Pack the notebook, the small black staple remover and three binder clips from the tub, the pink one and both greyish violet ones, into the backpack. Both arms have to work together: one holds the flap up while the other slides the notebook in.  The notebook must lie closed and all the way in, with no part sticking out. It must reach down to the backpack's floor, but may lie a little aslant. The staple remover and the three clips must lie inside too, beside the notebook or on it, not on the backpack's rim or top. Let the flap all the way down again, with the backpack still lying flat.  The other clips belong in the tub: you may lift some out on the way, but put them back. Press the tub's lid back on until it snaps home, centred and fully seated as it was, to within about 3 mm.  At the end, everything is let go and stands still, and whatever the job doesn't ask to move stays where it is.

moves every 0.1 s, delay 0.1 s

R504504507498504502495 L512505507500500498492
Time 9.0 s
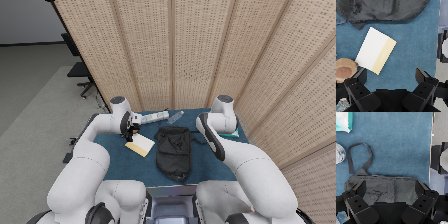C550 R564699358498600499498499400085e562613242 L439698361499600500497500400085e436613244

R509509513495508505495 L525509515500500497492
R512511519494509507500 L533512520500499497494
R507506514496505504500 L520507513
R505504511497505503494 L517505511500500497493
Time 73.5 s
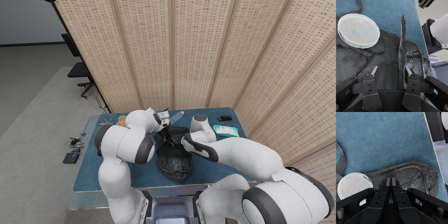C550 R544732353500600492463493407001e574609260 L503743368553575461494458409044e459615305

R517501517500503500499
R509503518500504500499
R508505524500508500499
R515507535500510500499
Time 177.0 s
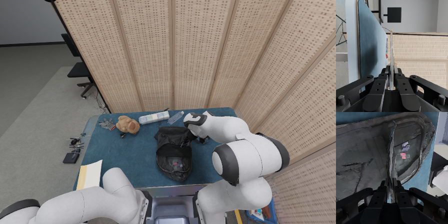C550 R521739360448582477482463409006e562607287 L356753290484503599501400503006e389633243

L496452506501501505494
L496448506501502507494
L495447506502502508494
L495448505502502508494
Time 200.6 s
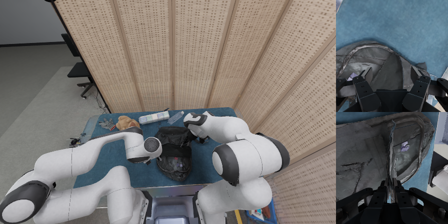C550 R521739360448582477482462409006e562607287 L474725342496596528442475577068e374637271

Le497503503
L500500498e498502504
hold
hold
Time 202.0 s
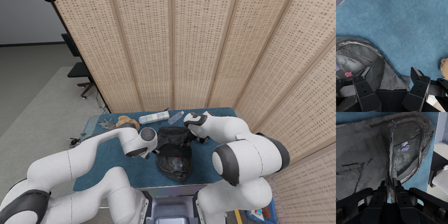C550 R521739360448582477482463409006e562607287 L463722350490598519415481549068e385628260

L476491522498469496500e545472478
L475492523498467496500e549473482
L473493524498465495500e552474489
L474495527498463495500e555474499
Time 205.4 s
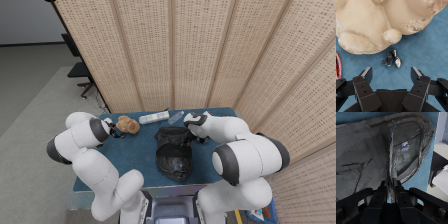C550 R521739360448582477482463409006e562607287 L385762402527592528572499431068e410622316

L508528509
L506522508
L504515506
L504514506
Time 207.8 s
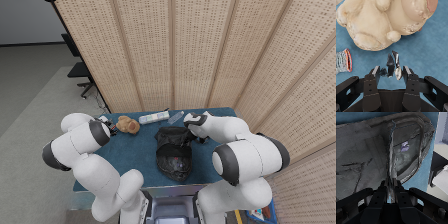C550 R521739360448582477482463409006e562607287 L379743397527592529573501431041e416615306

L503507501
L500502503
L499497502
hold
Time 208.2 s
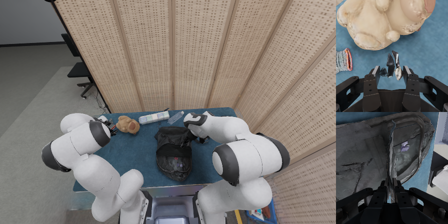C550 R521739360448582477482463409006e562607287 L380745397527592529573500431041e416614305

hold
hold
hold
L511501491500507503490
L523502483499515505490
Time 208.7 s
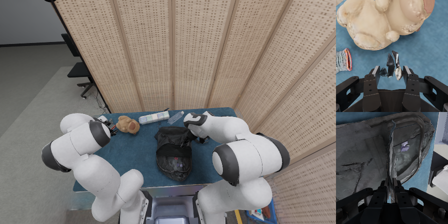C550 R521739360448582477482463409006e562607287 L381745396527592528569501428041e418614304

L530502477498517507490
L526501479499517507490
L524502478499517507490
L525502478499517506490
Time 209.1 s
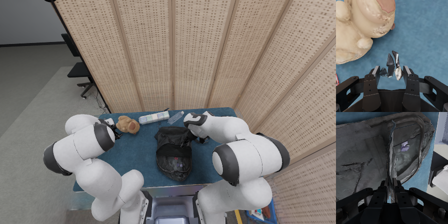C550 R521739360448582477482463409006e562607287 L395746386524595517544505411041e425610299

L526501479499516507490
L526501479499516507490
L525502478499517507490
L525502479499517506490
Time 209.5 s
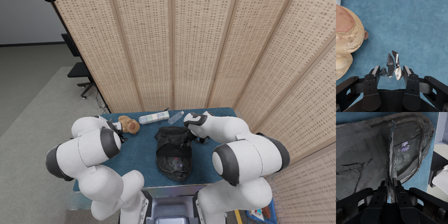C550 R521739360448582477482463409006e562607287 L407747378519598510519506402041e433608293

L525502479499517506490
L526501479499517507490
L526501479500517507490
L526501480500517506490
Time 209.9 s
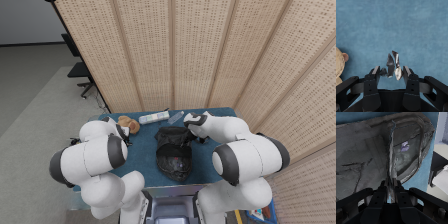C550 R521739360448582477482463409006e562607287 L417747371513599505495506400041e439607287

L527502480500517506490
L527502481500517506490
L516501488500509503490
L515501489500509503490
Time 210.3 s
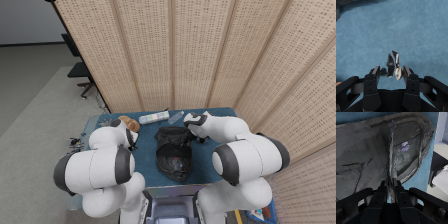C550 R521739360448582477482463409006e562607287 L428748364507600502474504404041e446607279

L521501487500515503490
L520501488500510503490
L520500488500509502490
L522501487500515502490
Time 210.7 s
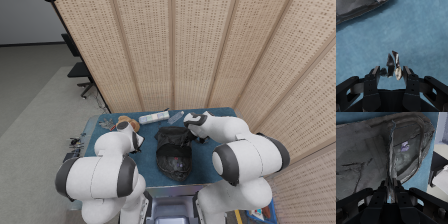C550 R521739360448582477482463409006e562607287 L435748360504600501457503410041e449607274

L521502488500511502490
L520500488501510502490
L523502488500514502490
L523501489500510501490
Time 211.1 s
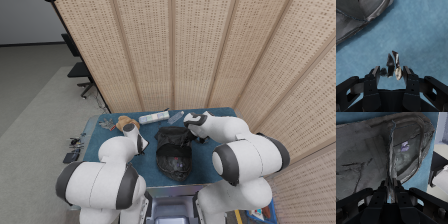C550 R521739360448582477482463409006e562607287 L446749354502600500439501421041e450608269

L522500489500510501490
L523501488500514501490
L524502490500511501490
L524501490501510500490
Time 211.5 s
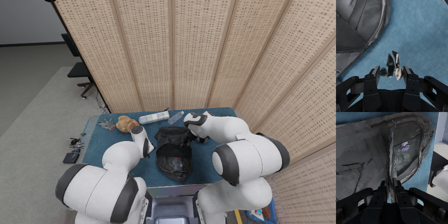C550 R521739360448582477482463409006e562607287 L457749350500600500426500432041e451608265

L524501489500514500490
L524501490500511500490
L523501491501510500490e504502494
L526502490500514500490e504501496
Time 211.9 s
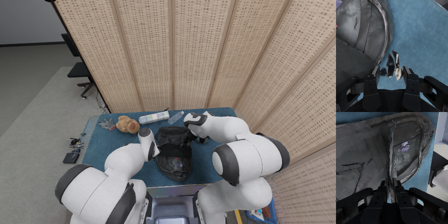C550 R521739360448582477482463409006e562607287 L466750347501600500415500447041e450609263

L524502491500511500490
L525502493500510500490
L527503493500514500490
L526503493500511500490
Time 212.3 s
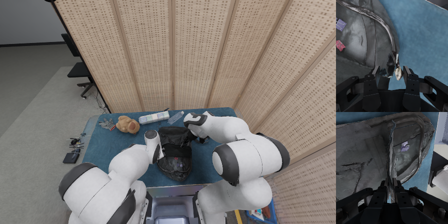C550 R521739360448582477482463409006e562607287 L478751343501600500406500465041e451609263

L524503496500511500490
L527504498500514500490
L527504497500511500490
L526504498501510500490
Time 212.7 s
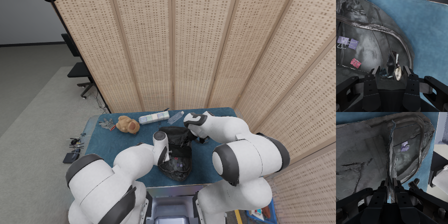C550 R521739360448582477482463409006e562607287 L490752341501600499401501484041e452608269

L527504499501514501490
L527504499500511500490
L524508502500509500490
L519512502500510500490
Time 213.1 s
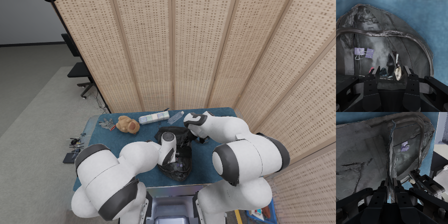C550 R521739360448582477482463409006e562607287 L499753342500600500400500499041e453608277

L523513499500509500490
L512513502500504500490
L502514502
L500514501
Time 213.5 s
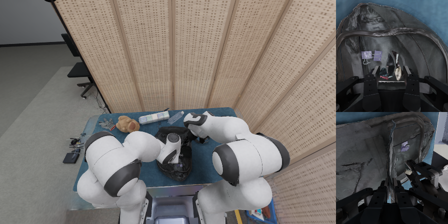C550 R521739360448582477482463409006e562607287 L505759341500600499400500507041e452609290

L501511502
L501506502
L502506502
L502506502
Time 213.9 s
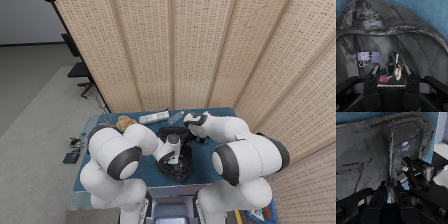C550 R521739360448582477482463409006e562607287 L505763342500600499400500507041e451610298

L502507502
L501507503
L501505503
L502503501500501500519
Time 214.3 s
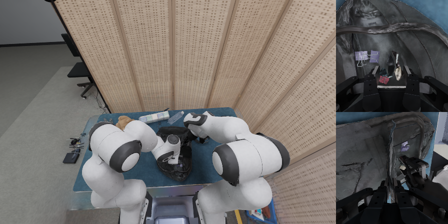C550 R521739360448582477482463409006e562607287 L505765343500600499400500507041e450612303

L501500501500501500519
L501500500500500500519
L500500500500500500513
hold
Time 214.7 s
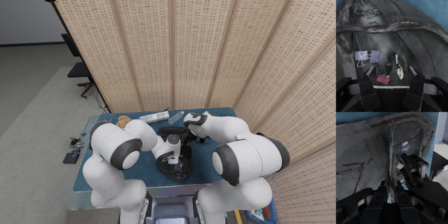C550 R521739360448582477482463409006e562607287 L505765343500600499400500507060e450612304

hold
hold
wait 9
L500485500
L500470500
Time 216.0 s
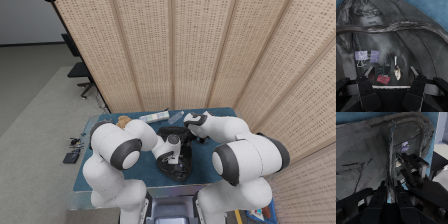C550 R521739360448582477482463409006e562607287 L505764343501600499400501507060e451611299

L498472499
L496473497e510495440
L494471500
L493472503
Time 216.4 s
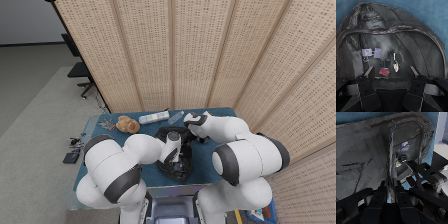C550 R521739360448582477482463409006e562607287 L503752344500600499400500507060e454608279

L486479501
L476485504
L468483508
L472483506
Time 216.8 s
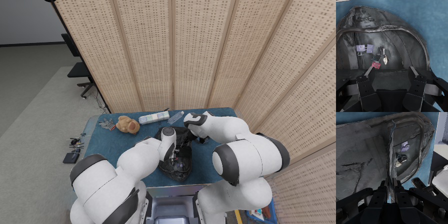C550 R521739360448582477482463409006e562607287 L494743346500600499400500507060e453609264

L472485506
L468486508
L468487509
L469488510
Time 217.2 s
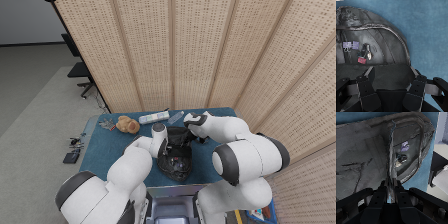C550 R521739360448582477482463409006e562607287 L481738348500600499400500507060e451611255

L469489511
R500500500500500500524 L469490512
R500500500500500500524 L469491512
R500500500500500500522 L468492513
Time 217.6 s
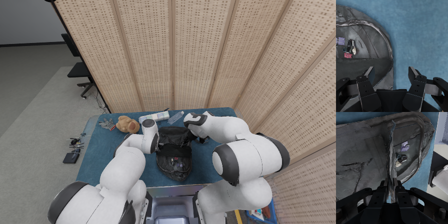C550 R521739360448582477482463409017e562607287 L468734353500600499400500507060e451611252

R500500500500500500513 L468492514
L469492515
L470493515
R500500497502497496511 L470494515
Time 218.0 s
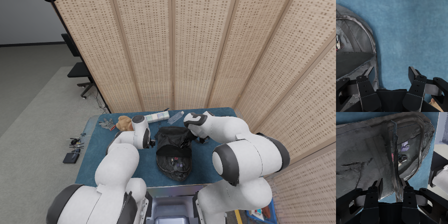C550 R521739360448582477482463409030e562607287 L454731358500600500400500507060e451611254

R501501494503494492511 L470493515
R500500492503493489508 L470492515
R501500491504492488512 L483496508
R502501490505491486511 L496500502
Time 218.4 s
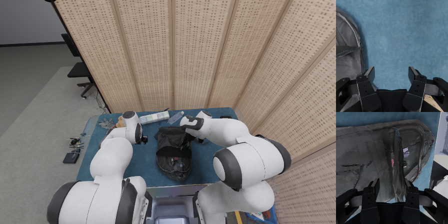C550 R522740358462589476488470405045e561607283 L442728363500600499400500507060e451610258

R501503487505491484519 L504501499
R500504485505492483511 L502499500
R499507482505495483520
R499510479505497483511
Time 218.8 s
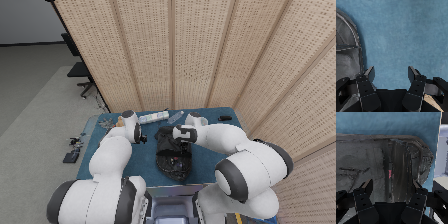C550 R522742352487597480493479402064e560607277 L443728363500600499400500508060e451610259

R499511477505497482519
R499511478506498482510
R499514479508499483510
R499517477510499484500
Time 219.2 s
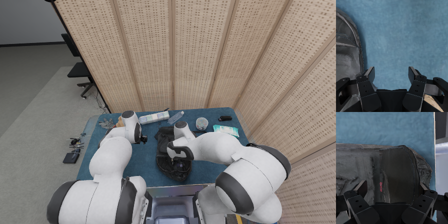C550 R521747342512599489493490401083e557607273 L443728363500600499400500507060e450610259

R499520477510499484500
R499521479510500485500 Le494499500
R496525485507501488500 Le493499500
R495528487505500491500
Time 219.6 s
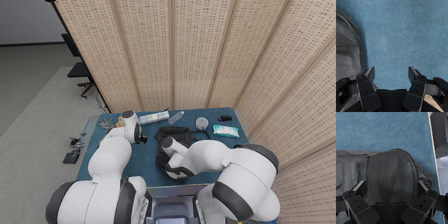C550 R521756332533594502493505400085e552607276 L443728363501600499400501508060e450610258

R494525489504500494500
R494519489504501495500
R494498492503501497500
R492481496
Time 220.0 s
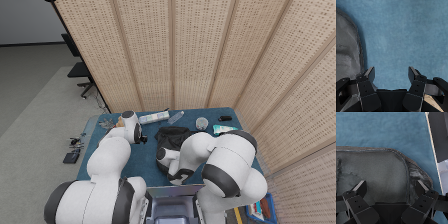C550 R518764327539592506493509401085e549608282 L443728363500600499400500508060e449609258

R502468503501499501500
R513468505500498503500
R517478505499499504500
R520483507499499504500
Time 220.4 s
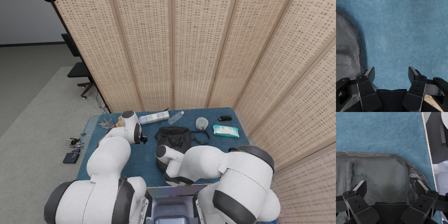C550 R521751330536593507494510401085e554608267 L443728363500600499400500508060e449609259

R523484509499499505500
R529481512499498507500
R519487507499498505500
R517488505499499504500
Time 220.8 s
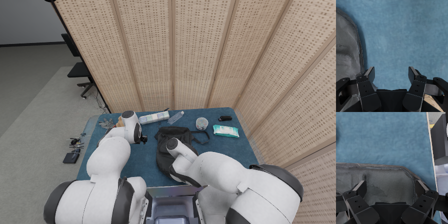C550 R530745335529596506496508400085e561609255 L443728363500600499400500508060e449609259

R521486509499499505500
R529480513499498507500
R520487506499499504500
R517489505499499504500
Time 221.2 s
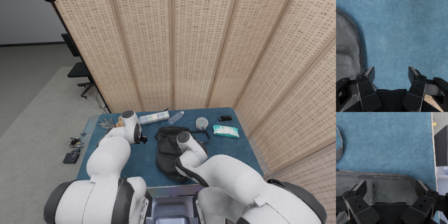C550 R539739339522597505497505400085e567612246 L443728363500600499400500508060e448609259

R521485509499498505500 Le494499500
R530479513499498507500 Le494499500
R519487507499499504500
R516489507499499504500
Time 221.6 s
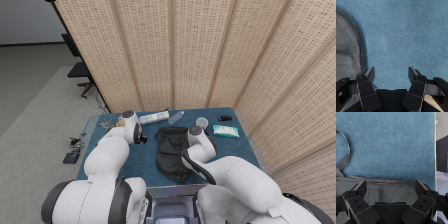C550 R548732343515599503499504400085e570614241 L443728363500600499400500507060e447609259

R521486509499498505500
R529481512499498507500
R520486507499498504500
R512491505499499503500
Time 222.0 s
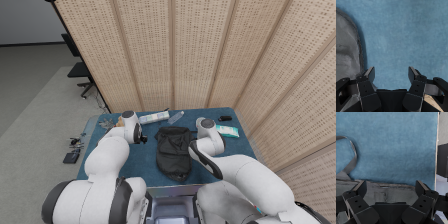C550 R557726348507600502501502400085e571615239 L443728363500600499400500507060e447609259

R512492505499499503500
R514491506499499503500e508500501
R511492505499499502500e507500501
R506495503
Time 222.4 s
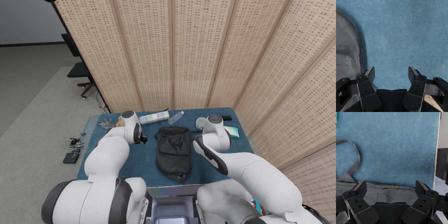C550 R561723350504600501502501400085e572615239 L443728363500600499400500507060e447609259

R506496503500500502500
R507496502
R506496502500499502500
R505496502
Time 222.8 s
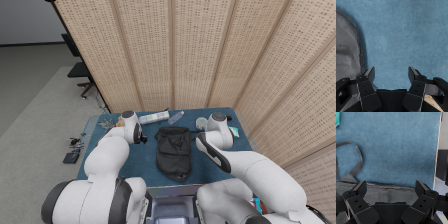C550 R564721351502600501503501400085e573615240 L443728363500600499400500507060e447609259

R505496502499500502500
R504498501
hold
hold
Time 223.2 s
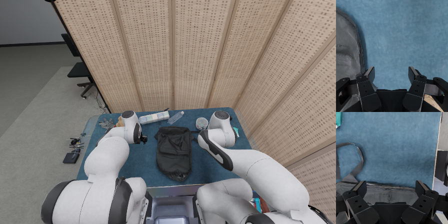C550 R565720352500600500503500400085e574615240 L443728363500600499400500507060e447609259

hold
hold
hold
hold
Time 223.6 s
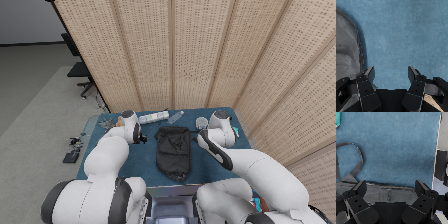C550 R565720352500600500503500400085e574615240 L443728363500600499400500507060e447609259

hold
hold
hold
hold
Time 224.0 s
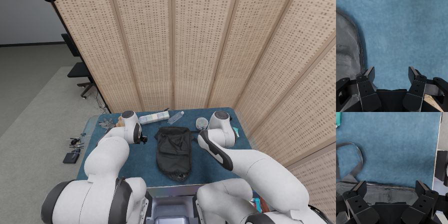C550 R565720352500600500503500400085e574615240 L443728363500600499400500508060e447609259

hold
hold
hold
hold
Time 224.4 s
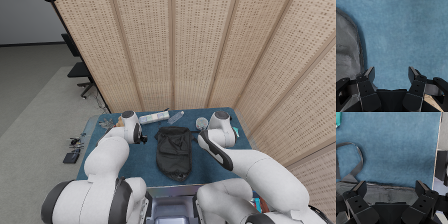C550 R565720352500600500503500400085e574615240 L443728363500600499400500508060e447609259

done
